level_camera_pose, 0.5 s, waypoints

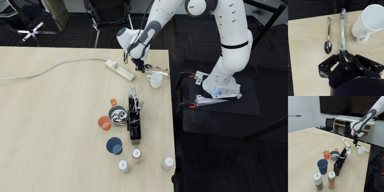R -5 942 754, 37 93 -7, -19 0 -98, 18. Camera 982, 0 87 49, 100 0 0
R499735438537593493481500402018

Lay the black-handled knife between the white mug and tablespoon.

R499740439537593493482500402032
